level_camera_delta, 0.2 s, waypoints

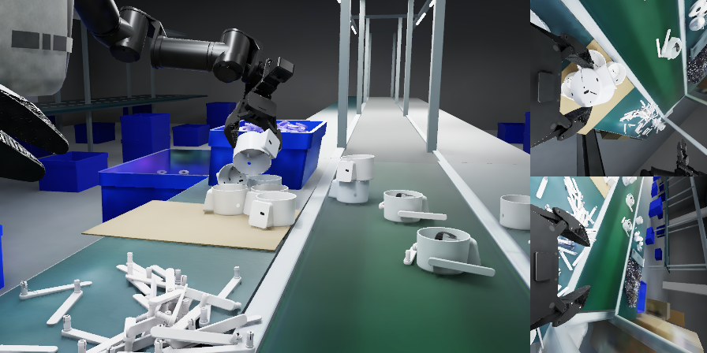R -146 64 389, 81 57 18, 19 4 -98, 92. L -32 177 1238, -9 72 -69, -85 -41 -32, 84. Camera 319, 0 18 98, 100 0 0

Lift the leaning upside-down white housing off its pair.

L455470265451510528459
